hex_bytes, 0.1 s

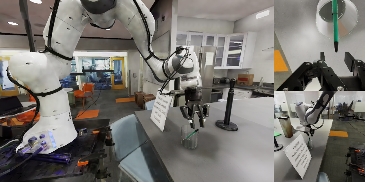R 268 259 452, 5 94 -34, 99 1 16, 44. Camera 397, 0 20 98, 100 2 0

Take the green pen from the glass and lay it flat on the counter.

8227FF82B8008008007FD
